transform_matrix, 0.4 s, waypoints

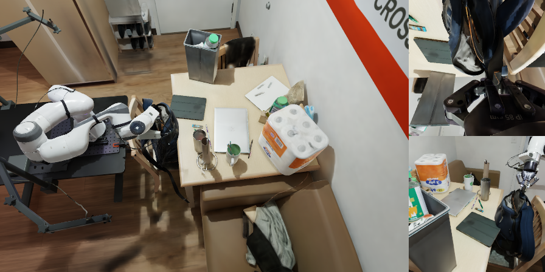R 403 -51 224, 8 66 -75, -99 10 -2, 16. Camera 608 -884 1504, 6 46 -89, 99 -13 1
matrix: -0.064 -0.995 0.079 0.403 -0.748 0.100 0.656 -0.051 -0.660 -0.017 -0.751 0.224; gripper: 0.016

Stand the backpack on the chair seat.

matrix: -0.035 -0.999 0.031 0.408 -0.767 0.047 0.640 -0.037 -0.641 -0.001 -0.768 0.181; gripper: 0.000
